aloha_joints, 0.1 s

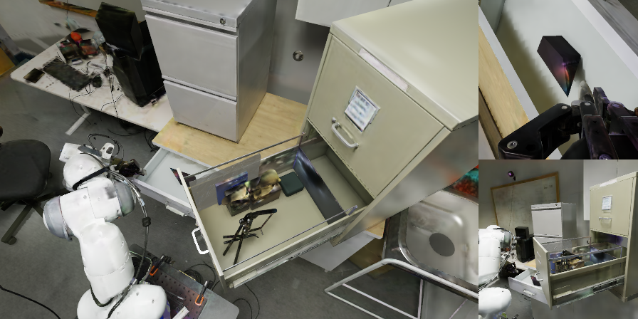R joints 31 28 29 -106 -58 101 43, 450 382 37, 47 -53 -70, -50 50 -71, 0. Camera 97 -348 1117, 50 28 -82, 49 -87 0
[0.549, 0.495, 0.506, -1.857, -1.006, 1.763, 0.758, 0.00]

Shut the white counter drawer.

[0.544, 0.336, 0.557, -2.152, -1.098, 1.963, 0.901, 0.00]
